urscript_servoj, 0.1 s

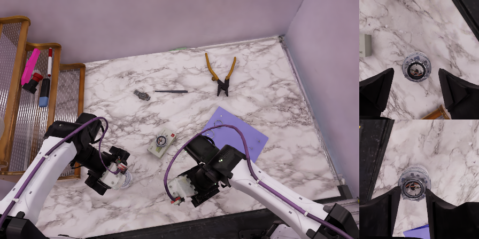R joints 43 88 64 -59 -29 -74, 169 -75 101, -26 43 -87, 88 48 -2, 42. L joints -13 94 72 -84 37 115, 220 177 120, -35 -53 -77, -84 54 0, 78. Camera 74 -24 891, 39 -1 -92, -6 -100 -1
servoj([0.7432, 1.5345, 1.1212, -1.0328, -0.5038, -1.2836]) # right
rq_move(131) # right
servoj([-0.2329, 1.6468, 1.2631, -1.4594, 0.6474, 2.0108]) # left
rq_move(23) # left

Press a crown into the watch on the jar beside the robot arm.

servoj([0.7292, 1.5202, 1.1698, -1.0930, -0.5128, -1.2900]) # right
rq_move(132) # right
servoj([-0.2443, 1.6453, 1.2479, -1.4413, 0.6483, 2.0014]) # left
rq_move(22) # left
